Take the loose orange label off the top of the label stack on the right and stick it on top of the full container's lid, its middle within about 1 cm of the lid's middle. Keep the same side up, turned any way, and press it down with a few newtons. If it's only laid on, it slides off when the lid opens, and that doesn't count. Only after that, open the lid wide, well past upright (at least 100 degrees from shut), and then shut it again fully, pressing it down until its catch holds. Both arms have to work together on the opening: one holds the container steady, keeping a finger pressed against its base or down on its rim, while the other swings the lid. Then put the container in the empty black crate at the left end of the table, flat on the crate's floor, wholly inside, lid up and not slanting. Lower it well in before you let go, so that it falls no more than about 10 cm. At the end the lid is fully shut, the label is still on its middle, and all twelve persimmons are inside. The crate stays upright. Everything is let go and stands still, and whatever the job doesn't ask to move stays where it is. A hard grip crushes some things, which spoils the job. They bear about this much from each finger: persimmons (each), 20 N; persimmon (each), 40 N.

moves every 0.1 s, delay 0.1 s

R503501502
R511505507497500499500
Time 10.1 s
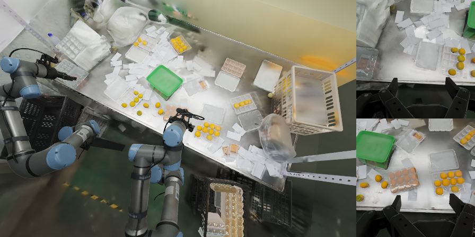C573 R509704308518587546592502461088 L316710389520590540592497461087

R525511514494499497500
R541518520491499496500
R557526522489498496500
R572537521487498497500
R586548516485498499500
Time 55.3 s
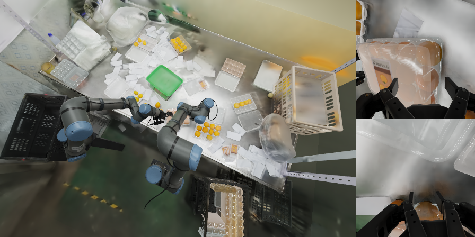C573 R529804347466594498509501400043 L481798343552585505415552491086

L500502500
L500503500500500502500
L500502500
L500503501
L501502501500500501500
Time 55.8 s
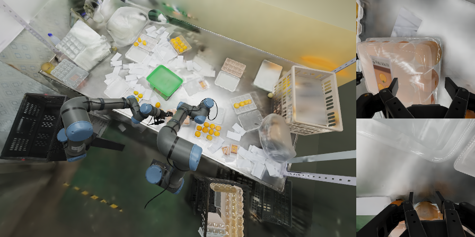C573 R529804347466594498509501400043 L481799343550586505414550491086

L501502501
L501502500
L500502499
L500502499
L500503500
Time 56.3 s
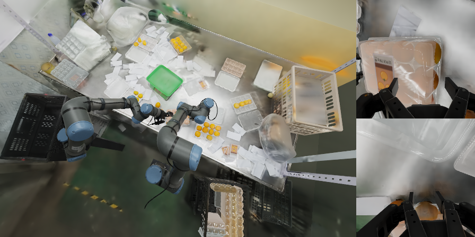C573 R529804347466594498509501400043 L481800344550587505414550491086

L500503500
L500503500
hold
hold
hold
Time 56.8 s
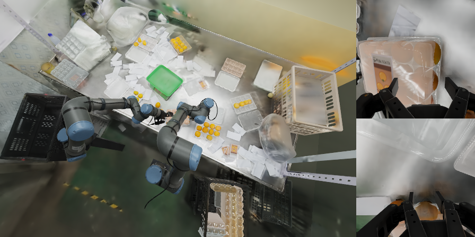C573 R529804347466594498509501400043 L482800344550587505414550491086

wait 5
L501499500500500497500
L502497500500500493500
L503496500500500491500
R499500500 L503496501501500492500
L504498501501500493500
L504500501501500494500
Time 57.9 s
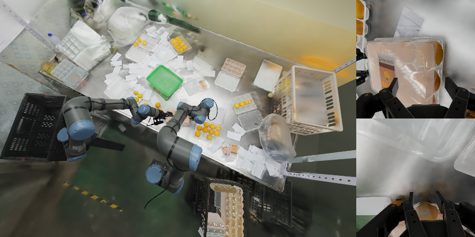C573 R529804347466594498509501400043 L483799344558581505419558492086

L503500500500500494500
R499500500 L503500500500500495500
L503500501500500495500
L503500501500500495500
L502500501500500497500
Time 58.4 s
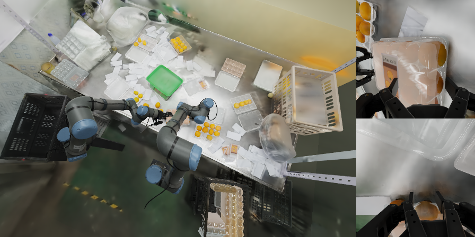C573 R528804347466594498509500400043 L484800344565576506425565493086

L502500500
R499500500 L503500501
L504500500
R498500500 L503500500
L503500500
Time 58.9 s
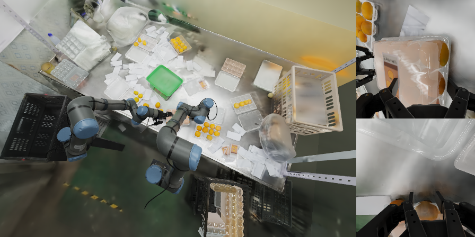C573 R528804347466594498509500400043 L485800344566575506426566493086

R498500500 L503500500
L502499500
L502498500
L501498500
L501498500
L501498500
L501498500
L501498500
L501498500
L501498500
L501498500
L501498500
L501498500
L501494499504500497500
R500500500 L501490499508500496500
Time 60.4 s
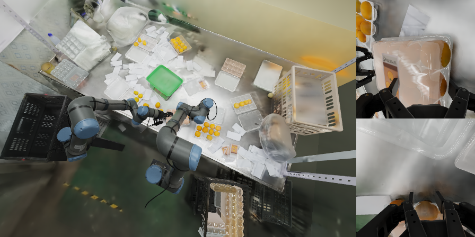C573 R528804347466594498509501400043 L485800344566575506426566493086

L501489498509500495500
R500501500 L502488498511501495500
R501501500 L502487497513501495500
L502489497512501496500
R500502500 L502491497513499496500
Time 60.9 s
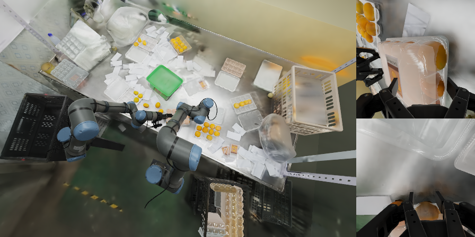C573 R528804347466594498509501400043 L486796343571568518430571505086

R500502500 L502491497515498496500
R500502500 L502492498516495497500
R499502500 L502493499513493498500
R499502500 L503495502509489499500
R500502500 L503494504506486498500
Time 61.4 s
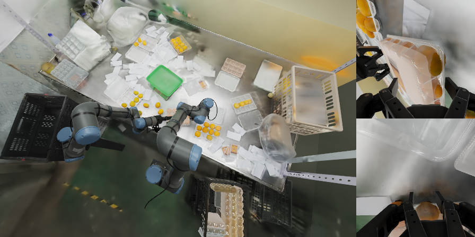C573 R529804347466594498509501400043 L486794343570560539432571515086

R499502500 L503495505502483498500
R499502500 L503495506500482498500
L504497506498483497500
R499502499 L504497506497484496500
R499502499 L504498504496491495500
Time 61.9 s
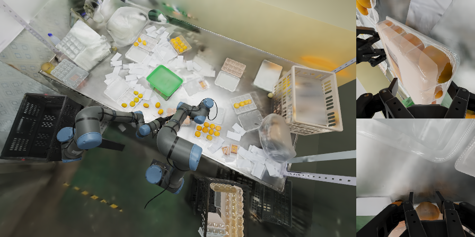C573 R529804347466594498509501400043 L487793346560558555432573498086

R500502499 L503497502496496494500
R500502500 L504496499495505493500
R500502500 L504495498494510492500
L504492498493514491500
R500502500 L505488499494514491500
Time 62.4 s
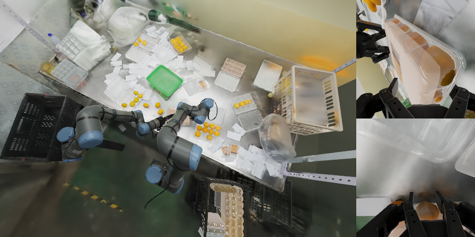C573 R529804347466594498509501400043 L488792346567556549439579493086

L504490500496510493500
R501502499 L503491500496509494500
L503491500496509494500
L503492500495510493500
L503492500497506495500
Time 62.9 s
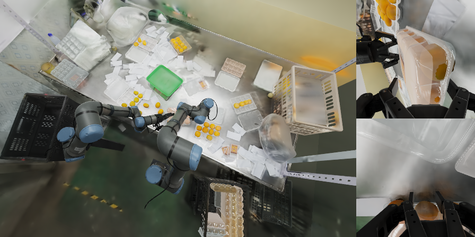C573 R529805347466594498509501400043 L490789345581551530448585497086

R501501500 L502494501497505496500
L502496501497505497500
L503495501497506496500
L503497500497505496500
L502497500497505497500
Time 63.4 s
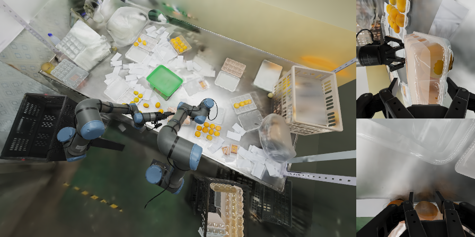C573 R529805347466594498509501400043 L491787345586547521452588496086

L502497501497504497500
L502497501498503498500
L503496501499503498500
L503497501499503498500
L503497501499503498500
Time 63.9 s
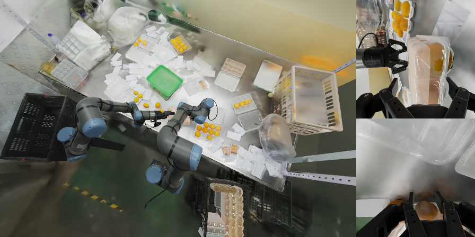C573 R529805347466594498509501400043 L492786345588545514455589496086

L503498501498502498500
R501500500 L503497501498502498500
L503498501498503498500
L503497501499503498500
L503498501
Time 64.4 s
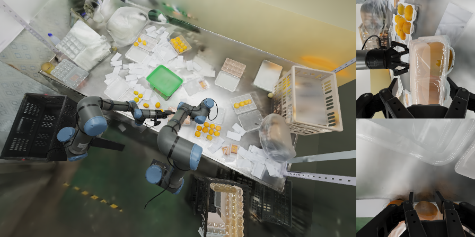C573 R529805347466594498509501400043 L493786345590543509457590495086

L502498501
hold
hold
hold
L500499500500501500487
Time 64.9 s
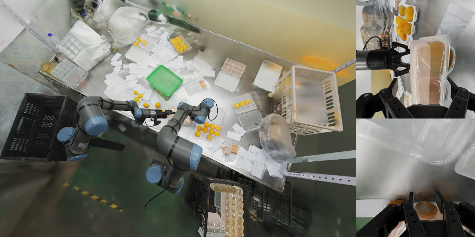C573 R529805347466594498509501400043 L493786345590543509458590495086

L500499500500501500487
R501500500 L500499500500500500474
L500498500500500500485
R501500500 L500498500500500500473
R501500500 L500498499500500500485
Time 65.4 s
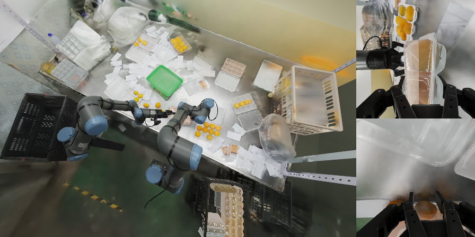C573 R530805347466594498509501400043 L493786345590543508457590496060

R504492501 L499491500500500500483
R507484501 L498482500500500500487
R510477501500500499508 L493470499500502499487
R511476501500500499508 L488465500500504499487
R512472501500500499514 L477458499500509499490
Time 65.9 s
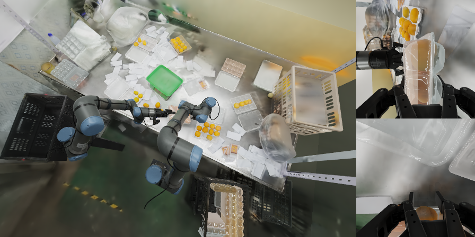C573 R532799347466594497509500400050 L491777345590542507458591496056

R513469501500500500507 L470454499499512499490
R514465501500500500513 L465451498499514498490
R515466501500500500507 L466451498499514498490
R515466501501500499513 L465451498500515498490
R515466501501500499507 L465451499500514498490
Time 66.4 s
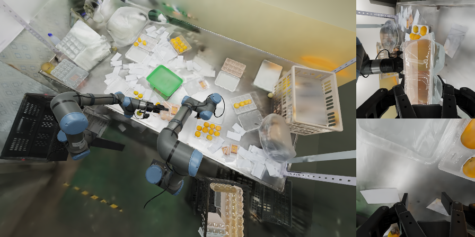C573 R539785348466594497509500400064 L477756344590540487460591504056

R514465501501500499513 L465451498500514498490
R514465501500500500507 L465452498500514498490
R514466501500500500512 L464451498500515498490
R515466501500500500506 L464451498500514498490
R515467501500500500511 L465451498499514498490
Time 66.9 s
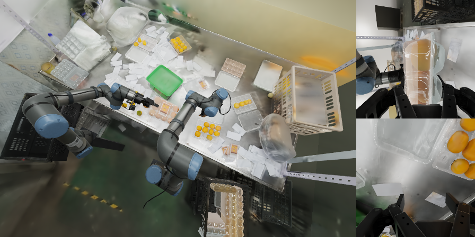C573 R544771348466594497509500400079 L462736344587538468464592512056

R515466501500500499506 L465451498499514498490
R514467501500500499505 L465450499500515498490
R514468501 L466453499500514498490
R509479500 L478468499500509498490
R509480500 L478468499500508498490
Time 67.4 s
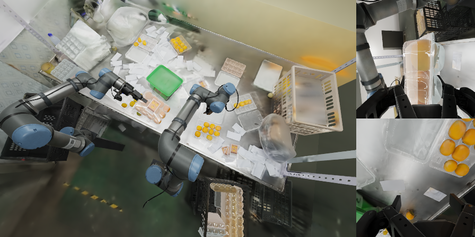C573 R550756349466594497509500400088 L446715343579536450469593518056

R506489499 L486479499500506499490
R510479501 L478468500500509498490
R506489500 L486481499499506499490
R504492500 L491486501500503499490
hold
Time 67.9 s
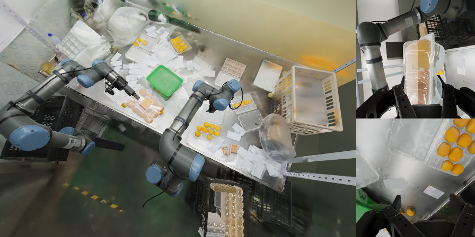C573 R553749349466594497509500400088 L438704342573535441473594521056

hold
hold
hold
L499499502
L495500511500498500490
L490500524501496500490
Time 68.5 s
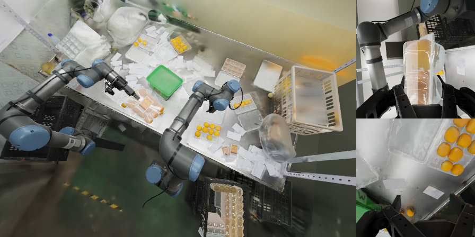C573 R553749349466594497509500400088 L438704343573535442472594521056

L484501538501493501490
L477501549501492501490
L468501560502489502490
L460502569502488502490
L450503575502485502490
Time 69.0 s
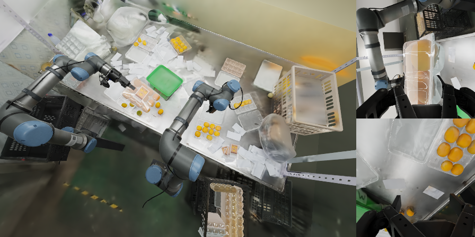C573 R553749349467594497509500400088 L426705366580538454467593519056

L440502580502484502490
L429503582502482503490
L418502582502482503490
L407502579502481503490
L396501575502480504490
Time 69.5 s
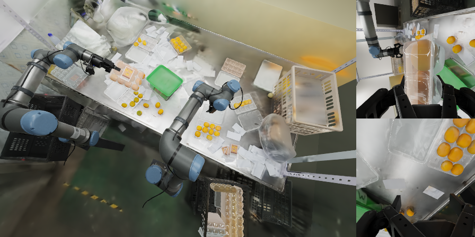C573 R553749349467594497509500400088 L397706399588541476460591512056

L386502568501479504490
L377500559500478504490
L370500548500477503490
L364499536500477504490
L360499522500477504490
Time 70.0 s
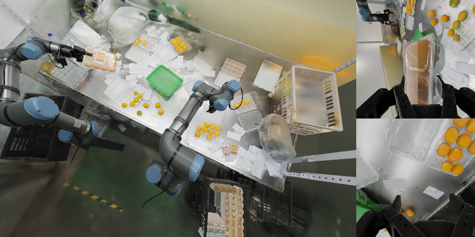C573 R553749349467594497509500400088 L342706426588547507453588498056

L359498508500477503490
L360498494499477502490
L364497480499477502490
L368496467498477503490
L375497455499478502490
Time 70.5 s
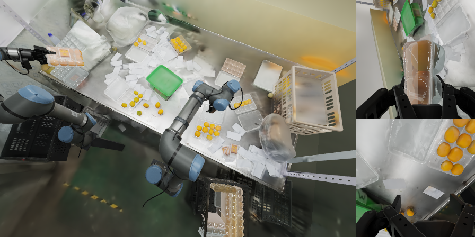C573 R553749349467594497509500400088 L272705424576551540454586477056

L384495445499478502490
L394495437499479501490
L404495430498479501490
L415494425499481500490
L426495422499481500490
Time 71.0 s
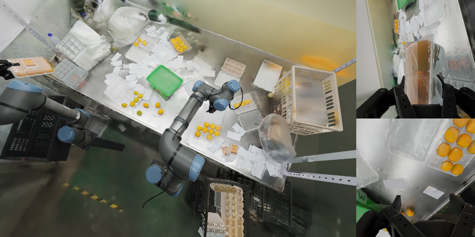C573 R553749349467594497509500400088 L225703394558554562463584461056

L437493422500482500490
L447494422500483500490
L457493425500484500490
L466494429500485500490
L474494435500487499490
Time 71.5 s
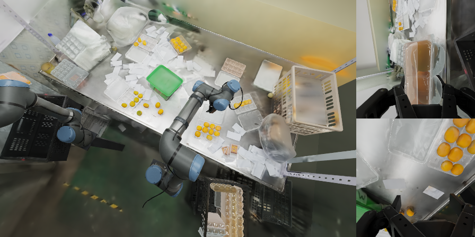C573 R553749349467594497509500400088 L203700362541553574474585454056

L481494441500489499490
L485495448500490499490
L489497456500491500490
L493497466500493500490
L496497475500495500490
